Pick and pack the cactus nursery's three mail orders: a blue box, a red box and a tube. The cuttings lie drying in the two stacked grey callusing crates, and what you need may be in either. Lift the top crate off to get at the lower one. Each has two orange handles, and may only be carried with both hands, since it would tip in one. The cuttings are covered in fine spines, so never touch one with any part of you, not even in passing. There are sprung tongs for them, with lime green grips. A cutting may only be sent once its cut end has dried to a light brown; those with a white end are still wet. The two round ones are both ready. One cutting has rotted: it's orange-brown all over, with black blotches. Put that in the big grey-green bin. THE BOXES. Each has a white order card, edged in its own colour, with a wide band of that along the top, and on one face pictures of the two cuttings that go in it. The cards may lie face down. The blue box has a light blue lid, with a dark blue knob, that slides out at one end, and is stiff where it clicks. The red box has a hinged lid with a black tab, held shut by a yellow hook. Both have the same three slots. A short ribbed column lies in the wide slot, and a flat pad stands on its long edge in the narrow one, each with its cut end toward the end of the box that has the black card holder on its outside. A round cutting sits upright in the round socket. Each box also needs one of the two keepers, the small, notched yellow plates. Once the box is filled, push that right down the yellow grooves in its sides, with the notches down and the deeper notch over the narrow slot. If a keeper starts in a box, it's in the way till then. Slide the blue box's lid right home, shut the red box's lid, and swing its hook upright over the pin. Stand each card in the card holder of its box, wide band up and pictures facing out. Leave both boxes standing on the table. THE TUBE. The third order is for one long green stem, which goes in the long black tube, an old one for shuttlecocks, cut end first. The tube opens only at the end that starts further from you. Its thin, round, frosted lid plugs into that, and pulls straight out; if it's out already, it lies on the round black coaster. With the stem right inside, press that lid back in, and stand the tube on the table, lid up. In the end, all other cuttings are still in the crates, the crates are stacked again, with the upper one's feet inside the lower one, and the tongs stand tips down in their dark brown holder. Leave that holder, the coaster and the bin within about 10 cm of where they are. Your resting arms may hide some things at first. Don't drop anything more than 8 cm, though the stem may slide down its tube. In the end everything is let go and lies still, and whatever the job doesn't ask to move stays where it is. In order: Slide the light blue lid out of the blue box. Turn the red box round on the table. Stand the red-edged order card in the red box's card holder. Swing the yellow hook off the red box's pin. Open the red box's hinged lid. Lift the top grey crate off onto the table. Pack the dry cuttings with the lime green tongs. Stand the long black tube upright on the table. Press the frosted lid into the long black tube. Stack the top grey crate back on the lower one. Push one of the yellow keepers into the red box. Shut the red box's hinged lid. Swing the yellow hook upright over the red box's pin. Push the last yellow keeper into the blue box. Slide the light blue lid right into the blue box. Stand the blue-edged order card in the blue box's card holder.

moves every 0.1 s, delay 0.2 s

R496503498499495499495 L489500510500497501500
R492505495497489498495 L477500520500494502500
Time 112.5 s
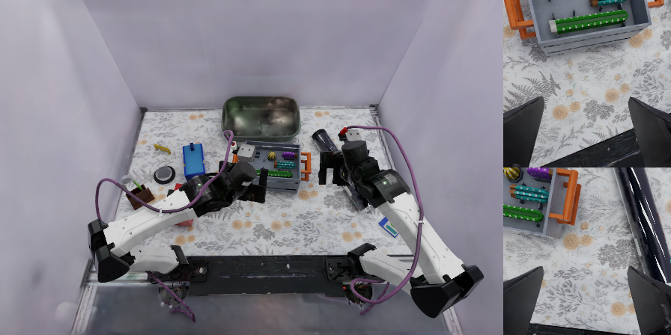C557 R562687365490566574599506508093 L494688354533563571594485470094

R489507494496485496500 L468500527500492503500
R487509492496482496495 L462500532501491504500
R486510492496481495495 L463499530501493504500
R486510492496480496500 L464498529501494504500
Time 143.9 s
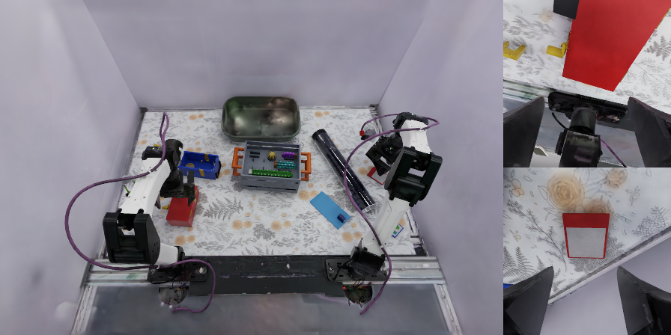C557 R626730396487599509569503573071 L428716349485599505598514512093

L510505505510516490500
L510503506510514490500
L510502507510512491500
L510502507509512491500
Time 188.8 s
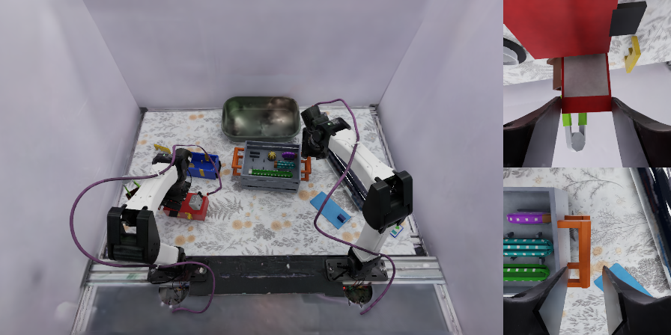C557 R551707395504588548600500491039 L415718359464593501481494402056

L505498513507500498500
L504498512506500498500
L504498508505500498500
L503498506503500498500
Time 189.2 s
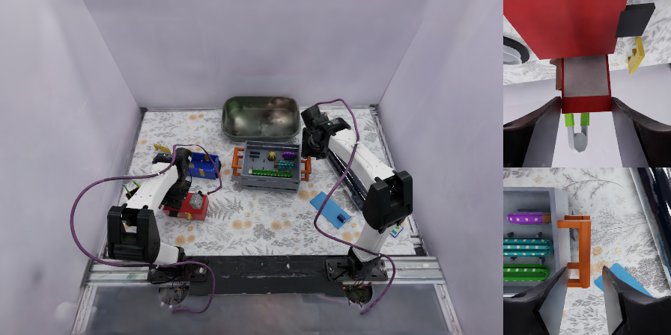C557 R551707395504588548600500491039 L415718360464593504480497402056

L502497504
L501497502
L500497501
L500497501
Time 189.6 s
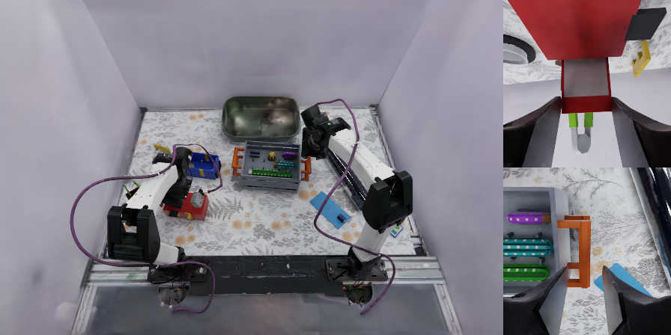C557 R551707395504588548600500491039 L416718361466594506480499402056

L500497501
L500496502
L500497501
L500498500
hold
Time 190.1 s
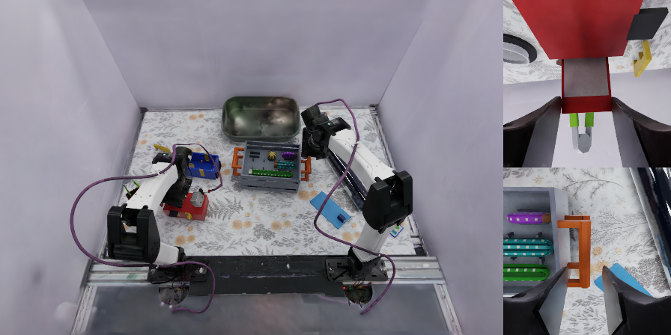C557 R551707395504588548600500491039 L416718362466594507480500402056

hold
L499500498
L499500498
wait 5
L500501500494500501490
L499501501489500501490
L499501503484500502490
L499503504480499502490
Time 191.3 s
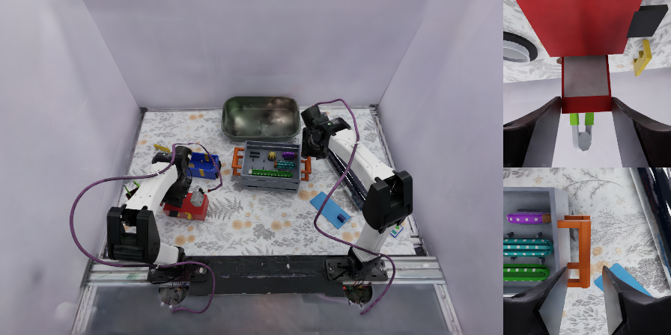C557 R551707395504588548600500491039 L416717362466594504480498402056

L501505499484500501490
L502505496489500501490
L502504493493500501490
L502503494495499500490
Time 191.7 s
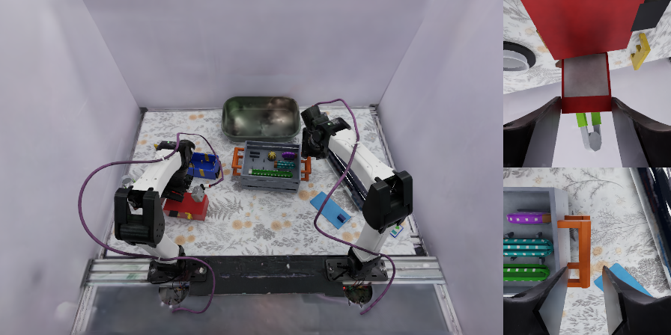C557 R551707395504588548600500491039 L416718364465593492481484403056

L501503496496499500490
L501504497497499500490
L501504498
L501504498
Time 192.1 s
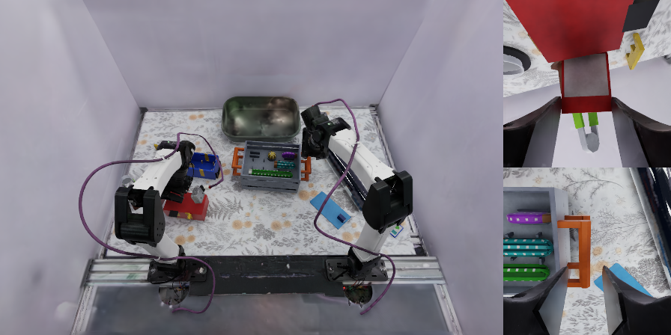C557 R551707395504588548600500491039 L416718363465593490481483403056

L501503499
L501503499
hold
hold
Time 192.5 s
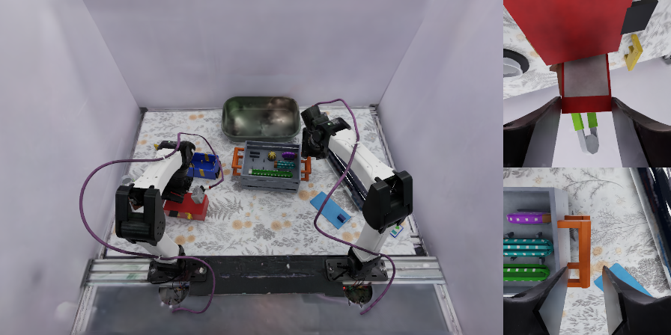C557 R551707395504588548600500491039 L416719363465593488481480404056

hold
L501502501
L501505501
L501505501
L501508501
L501511502
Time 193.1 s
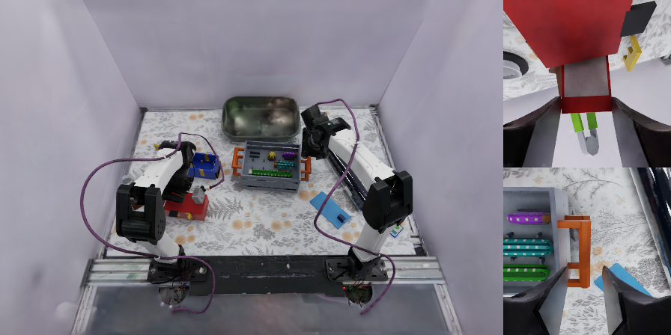C557 R551707395504588548600500491039 L416719363465593488482480404056

L501511502
L501510502
L502509502
L502508504
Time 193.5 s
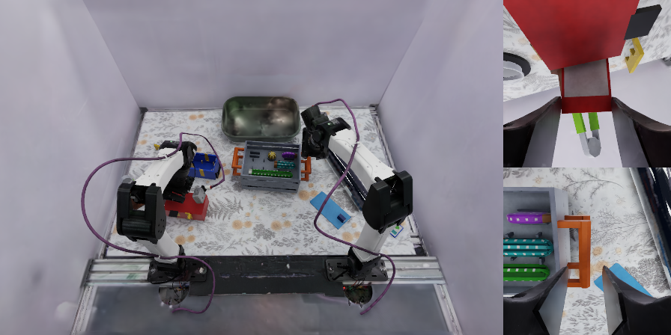C557 R551707395504588548600500491039 L417720363465593488482480404056

L503508505
L502506506
L502504505
L501503505
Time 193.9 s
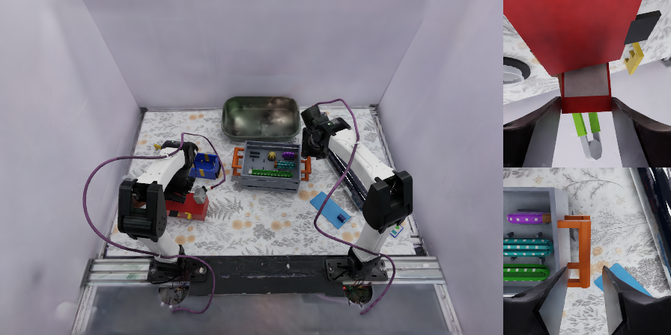C557 R551707395504588548600500491039 L417721363464592486482478404056

L501502505
L500502505
L500502504
L500502504
L500501502
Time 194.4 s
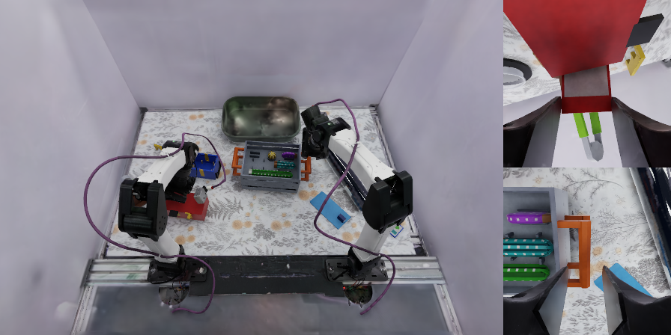C557 R551707395504588548600500491039 L417721364465593487482479404056

L500501502
L500501502
L500501502
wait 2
L500502499503500500490
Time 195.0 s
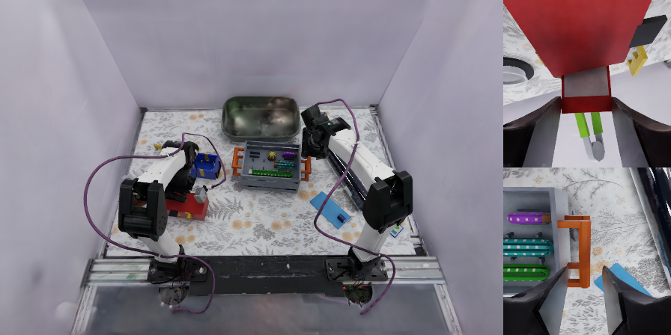C557 R551707395504588548600500491039 L418721365465593488482480404056

L500503496506500500490
L500504494509500500490
L500503491511500500490
L500500490512500500490
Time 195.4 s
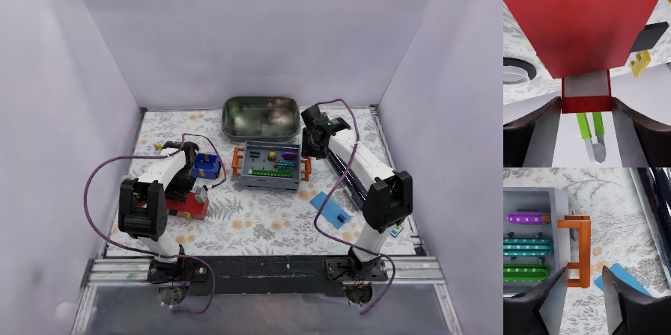C557 R551707395504588548600500491039 L418723365465593491481483403056

L500500490512500500490
L500502491509500502490
L501505492506500504490
L501507493503500505490
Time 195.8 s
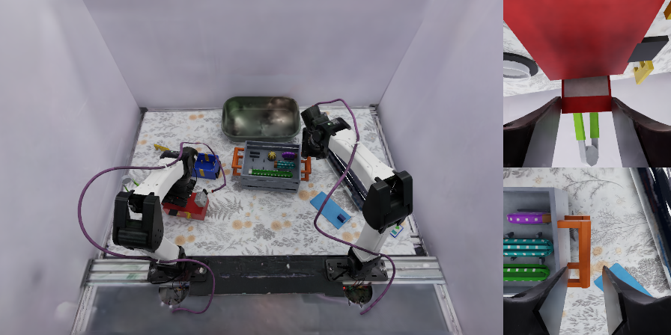C557 R551707395504588548600500491039 L418723363465594502481495402056

L500509493502499505490
L499507493501499503490
L498504493
L498502493
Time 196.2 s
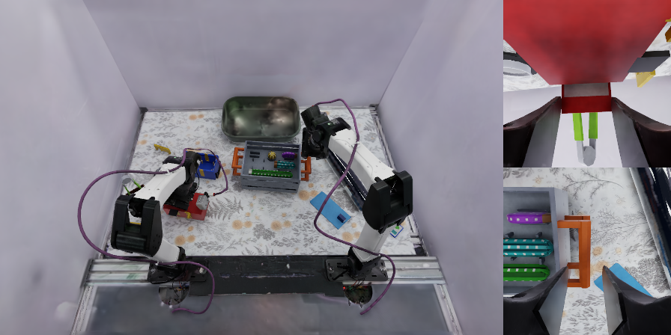C557 R551707395504588548600500491039 L418725363462592505481498402056

L498501493
L498501493
L498501492
L498501493
L498499495
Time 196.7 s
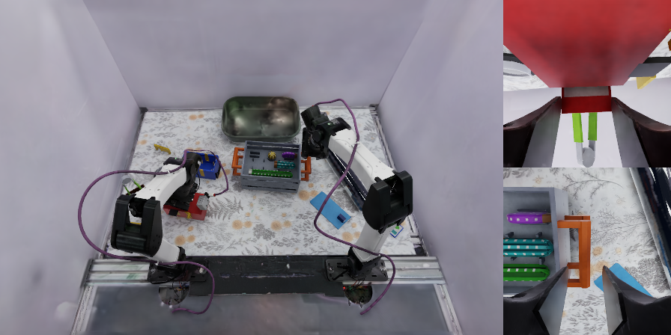C557 R551707395504588548600500491039 L418726363462592505481498402056

L498498495
L498498496
L498498496
L499499497
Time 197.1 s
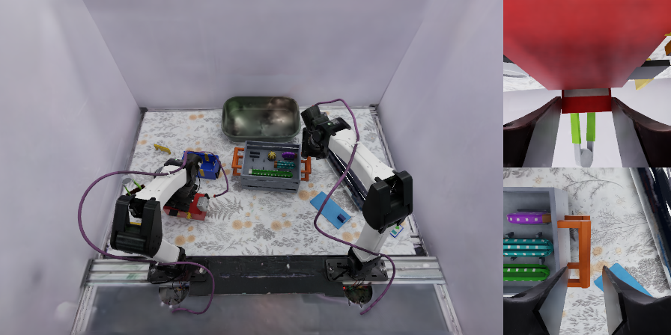C557 R551707395504588548600500491039 L418726362461592506481499402056

L499500497
L499500497
L499500498
L499500498
hold
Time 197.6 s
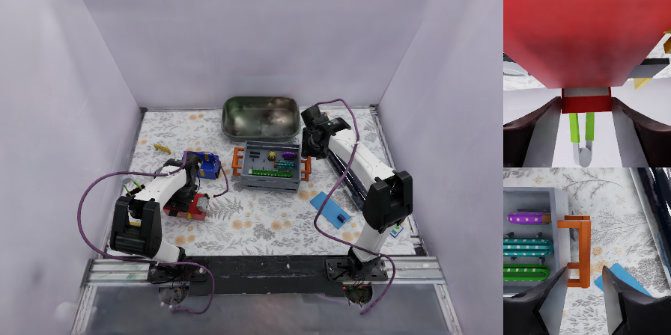C557 R551707395504588548600500491039 L418726362461592506482498402056

hold
hold
hold
hold
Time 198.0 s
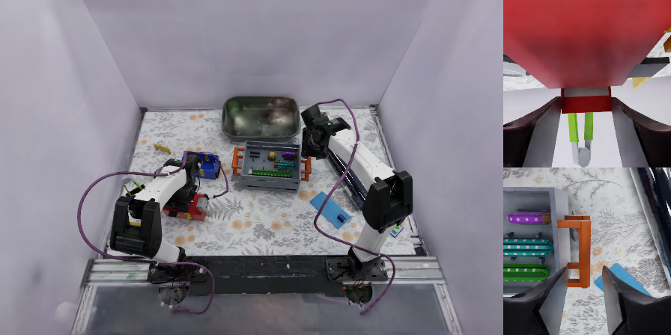C557 R551707395504588548600500491039 L418726361461592505482497402056

L500500501500500500517
L500500501500500500517
L500500501500500500515
L501501503
L501501504
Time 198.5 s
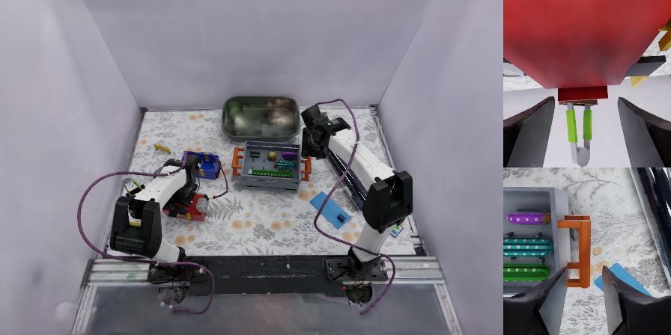C557 R551707395504588548600500491039 L418726360460592504482496402072

L501501504
L501501504
L501478503
L502454502502498498500
L504453499503492494494
L506461495505485489494
L507482485503480485491
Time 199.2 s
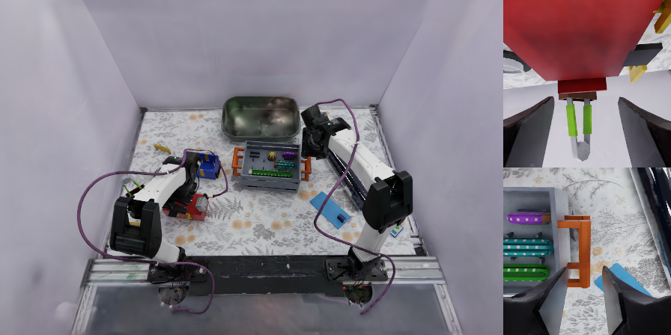C557 R551707395504588548600500491039 L418718363461592505482498402071

L508495481501477483495
L510496484502475482491
L512495487504475481494
L513494489505474480491
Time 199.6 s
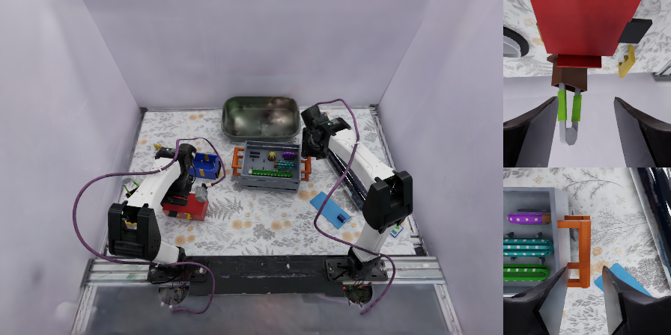C557 R551707395504588548600500491039 L419715359470595501500501400061

L514495489505474480494
L515494490506474480491
L516493491506474480494
L516493492506474480491
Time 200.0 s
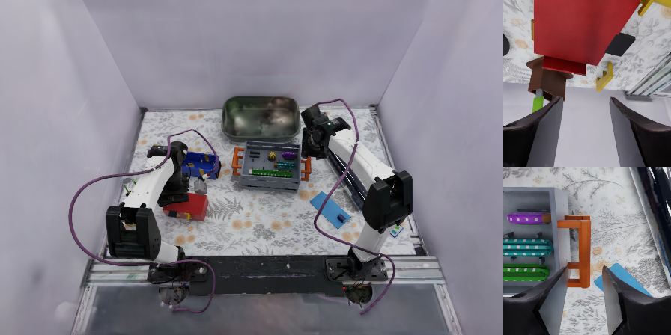C557 R551707395504588548600500491039 L420715355484599497523501403050

L516492493506474480494
L516493493506474480492
L517493494506474480495
L517494493505474479494
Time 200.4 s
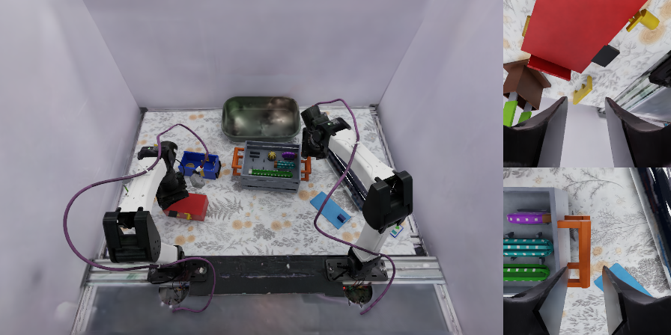C557 R551707395504588548600500491039 L421715352499600499545499411041

L518496493505475479500
L518499491504475478500
L519502490504475478500
L520505491504475478500
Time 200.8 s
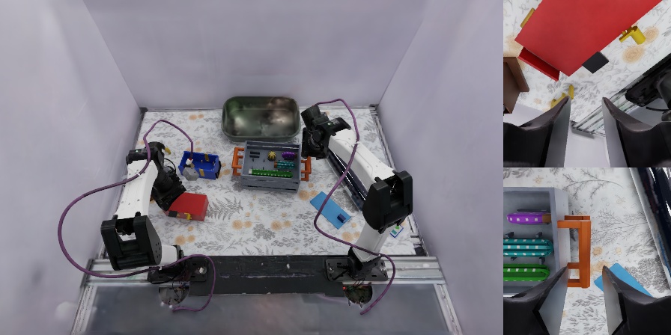C557 R551707395504588548600500491039 L423714350513599505565495424035

L520505493505476478500
L520504496506476478500
L518504498508476478500
L518503500509476479500
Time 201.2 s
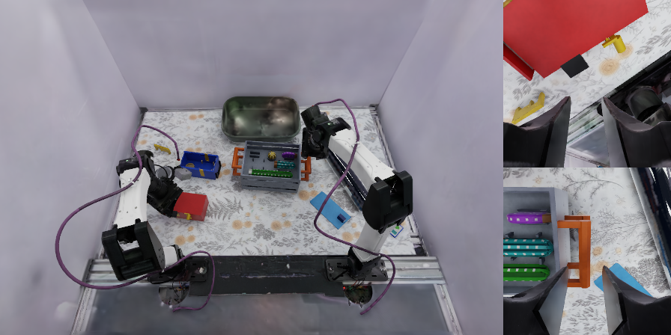C557 R551707395504588548600500491039 L425717344527596509579483441035

L518503501510476479500
L518502502511477479500
L517502502511477479500
L516501503511478480500
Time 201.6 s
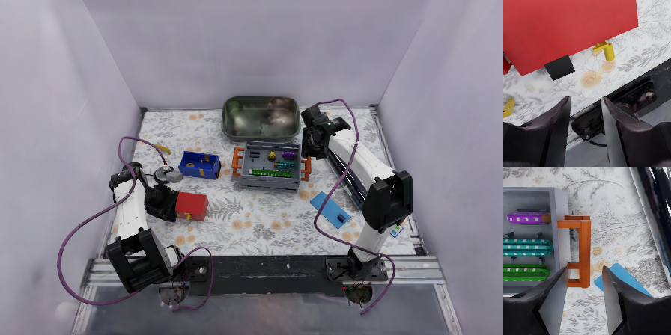C557 R551707395504588548600500491039 L427720340537590521588473460035

L515499505511481481500
L513497506511484483500
L512497507511485484500
L512497506512486485500
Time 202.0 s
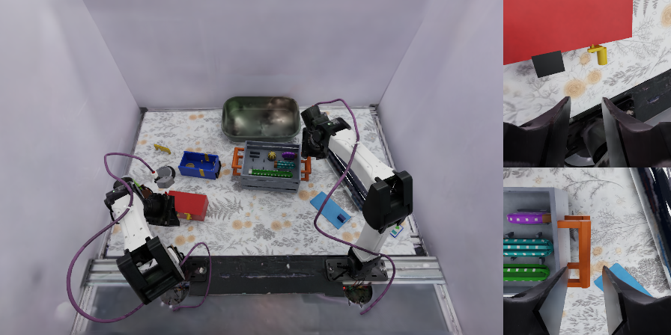C557 R551707395504588548600500491039 L429722338543583534590463477035

L512498505512486485500
L510495507511490488500
L508494509509494491500
L506492510508498493500
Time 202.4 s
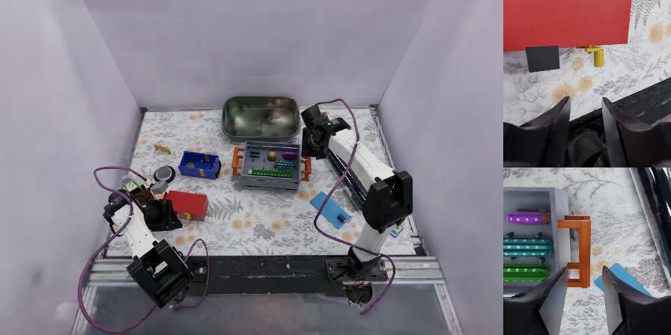C557 R551707395504588548600500491039 L431724336545577545589455488035

L506493510507498495500
L505493509506498495500
L505494509506499495500
L504494508505499496500
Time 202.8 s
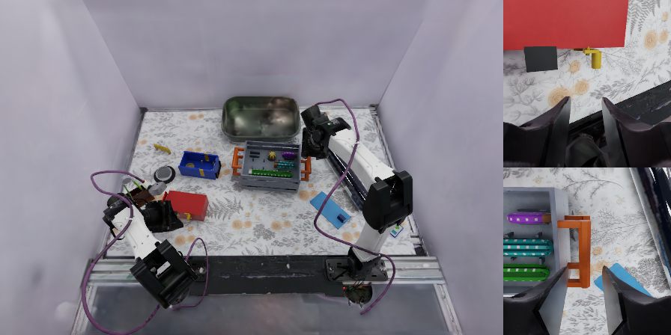C557 R551707395504588548600500491039 L431723336546575547588454489035

L503496506504499497500
L502497504502499498500
L501499502
hold
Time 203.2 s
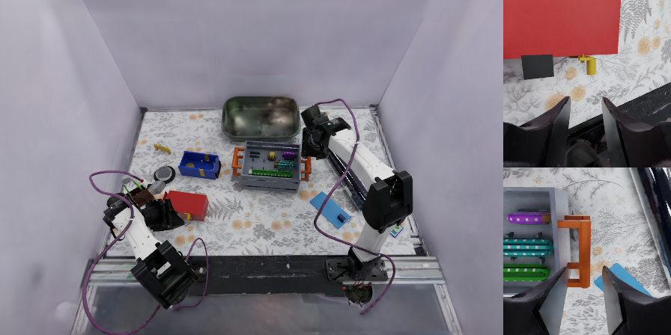C557 R551707395504588548600500491039 L432722338548572551586451487035

hold
hold
hold
L505506503
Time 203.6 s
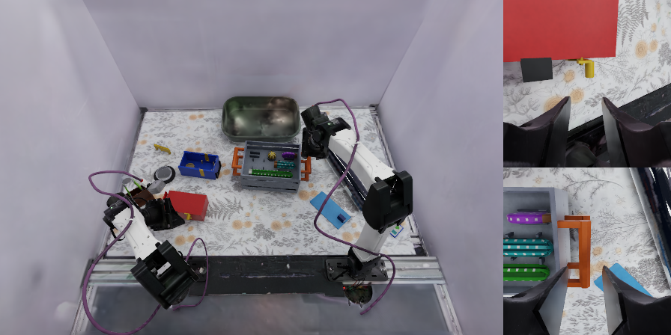C557 R551707395504588548600500491039 L433722339548571551586451488035

L509510507
L510511508
L508510510
L503508511
L502508510
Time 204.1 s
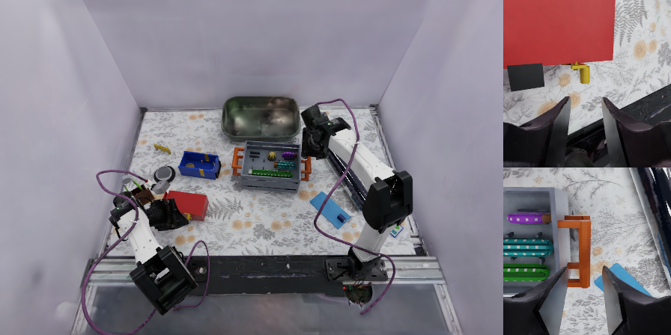C557 R551707395504588548600500491039 L436725340549571551585450487035

L502508509
L500507507
L500507507
L499508507500499503500
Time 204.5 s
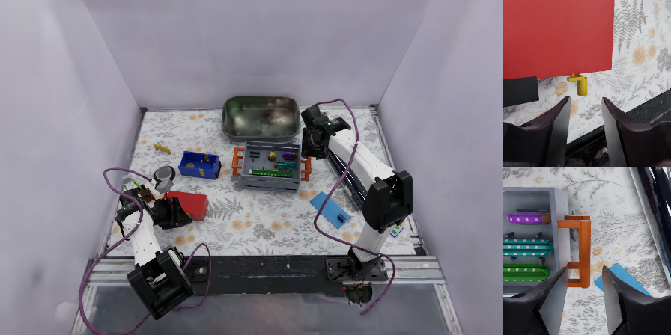C557 R551707395504588548600500491039 L438727342550570551585449487035

L499508507500499503500
L497507505500499504500
L495505504500499504500
L494503503500500504500
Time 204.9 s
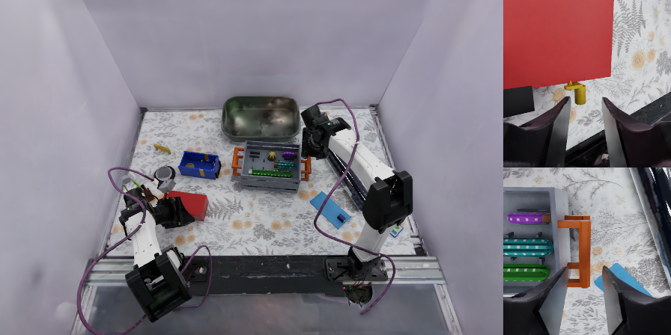C557 R551707395504588548600500491039 L440728343551569551584448487035

L495503502500500504500
L495503501499500504500
L495503501499500504500
L496503501499500504500
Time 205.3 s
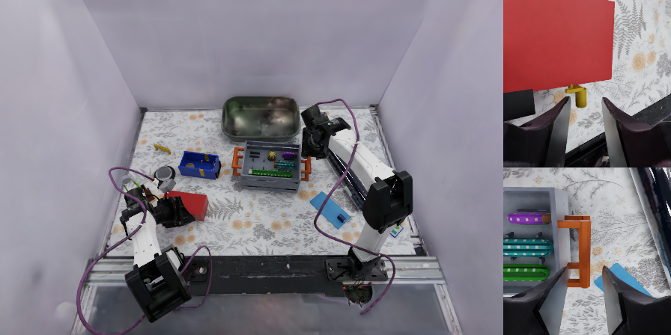C557 R551707395504588548600500491039 L440728344550569552585448488035

L497502501
L498501501
hold
hold
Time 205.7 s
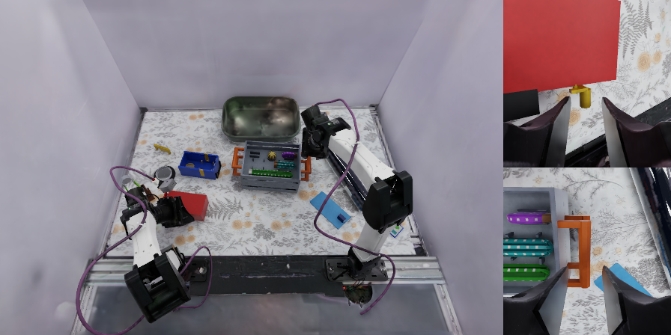C557 R551707395504588548600500491039 L439729344548571551586451488035

hold
hold
L500499500501500499471
L500499500501500499471
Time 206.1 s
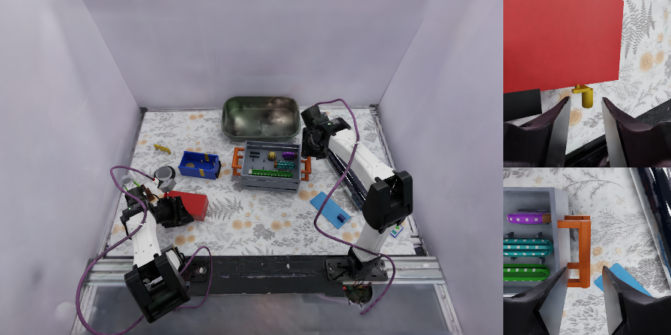C557 R551707395504588548600500491039 L438729344547572551587451488035

L500499500501500499479
L501499500500501499494
L501499500500501500494
L501499500501501500494
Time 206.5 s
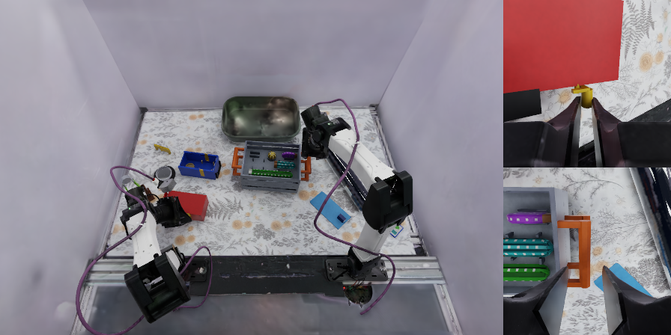C557 R551707395504588548600500491039 L438729344547572551587451488012

L502499500502501505490
L504500500502500510490
L505501500502500515490
L505502500503499518490
L501503502503496518490
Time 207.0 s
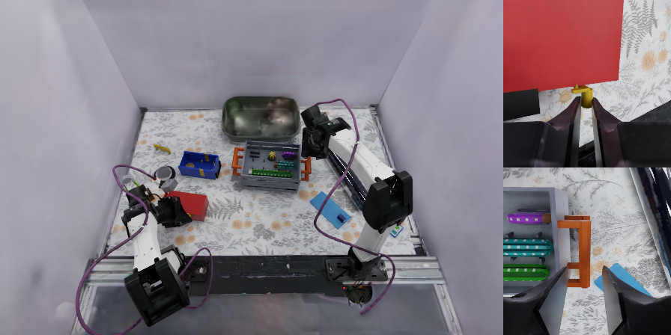C557 R551707395504588548600500491039 L440729343544574550589458484012

L498504505504494519490
L496504507504493519490
L495504508505492519490
L494503509506491520490
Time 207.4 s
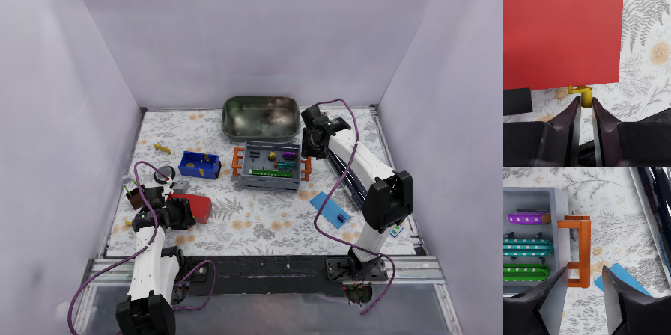C557 R551707395504588548600500491039 L443729341533580551594475479012

L493504509506491520490
L492505509506491520490
L492505509507490520490
L491505509507490520490
